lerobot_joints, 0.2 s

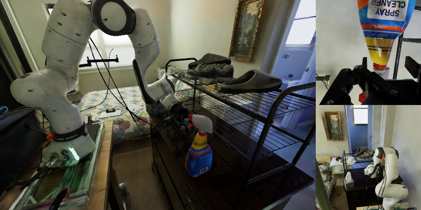R joints -10 35 23 -124 -91 86 153, 526 -150 185, 14 -98 -17, 98 16 -10, 72. Camera 273 -552 528, 20 88 -43, 97 -25 -5
{"j1.pos": -10.0, "j2.pos": 35.5, "j3.pos": 22.8, "j4.pos": -123.8, "j5.pos": -90.6, "j6.pos": 85.7, "j7.pos": 152.6, "grip.pos": 82}

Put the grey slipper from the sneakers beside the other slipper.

{"j1.pos": -7.9, "j2.pos": 31.9, "j3.pos": 26.1, "j4.pos": -125.4, "j5.pos": -86.9, "j6.pos": 85.0, "j7.pos": 151.2, "grip.pos": 83}
